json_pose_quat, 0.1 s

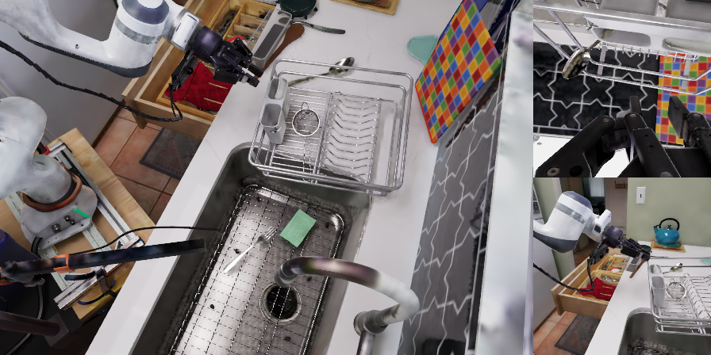R 547 -239 446, 39 -82 -42, 88 47 -9, 32. Camera 149 -723 1135, 30 34 -89, 74 -67 0
{"arm": {"position": [0.547, -0.239, 0.446], "rotation": [0.441, 0.412, 0.734, -0.312], "gripper": 0.032}}

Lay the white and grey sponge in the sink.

{"arm": {"position": [0.561, -0.232, 0.457], "rotation": [0.385, 0.337, 0.807, -0.296]}}
